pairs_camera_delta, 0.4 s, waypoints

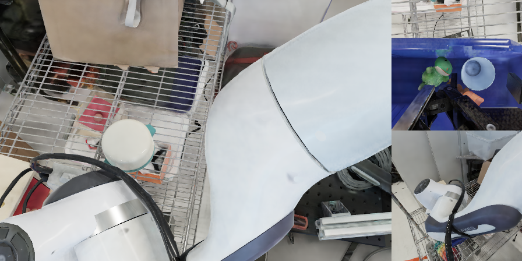R -172 198 659, 5 21 98, 97 23 -10, 68. Camera 772, 0 -45 -89

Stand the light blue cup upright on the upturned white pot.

position x=+0 y=+4 z=+24 rotation rx=-1.0 ry=+0.4 rz=-0.2 grip=+1
